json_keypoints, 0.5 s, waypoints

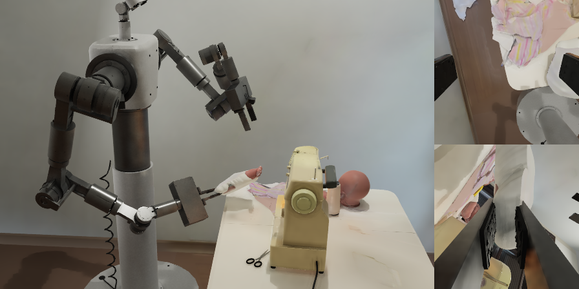R 339 -64 79, 73 68 -1, -43 47 77, 13. L 452 158 290, 35 3 -93, -20 -97 -10, 94. Camera 515 -1776 900, -10 93 -34, 99 10 0
{"right": {"points": [251.1, -146.1, 79.5, 345.9, -71.9, 65.8, 331.7, -56.4, 91.6]}, "left": {"points": [409.1, 154.5, 402.1, 440.2, 102.1, 284.0, 463.2, 212.9, 295.8]}}

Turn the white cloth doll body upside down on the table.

{"right": {"points": [267.1, -150.9, 105.8, 363.2, -78.5, 101.4, 350.5, -64.2, 107.3]}, "left": {"points": [409.1, 154.5, 402.1, 440.2, 102.0, 284.0, 463.2, 213.0, 295.8]}}
